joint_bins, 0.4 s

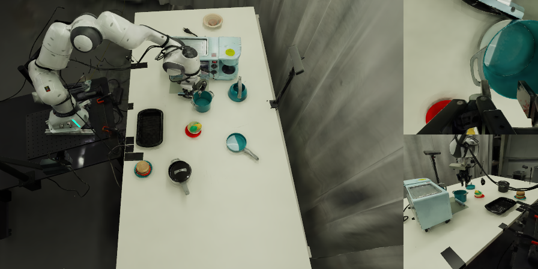R joints 16 40 -28 -95 24 133 64, 689 -101 145, 5 0 -100, 100 8 5, 35. Camera 474 -960 1403, 12 43 -89, 96 -29 -1

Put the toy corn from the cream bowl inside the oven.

114 124 136 127 120 128 70 122
